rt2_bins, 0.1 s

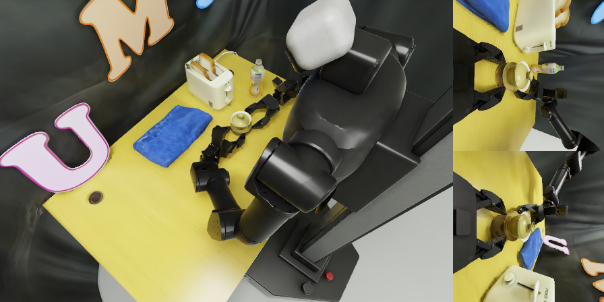R 345 -172 32, 32 90 -31, 94 -33 -1, 61. L 358 -108 32, 9 -95 -31, -100 -10 0, 60. Camera -25 477 1010, 31 -41 -86, -80 -60 0

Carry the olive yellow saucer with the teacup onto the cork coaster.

0 128 126 127 128 128 128 89 128 127 127 128 128 128 90
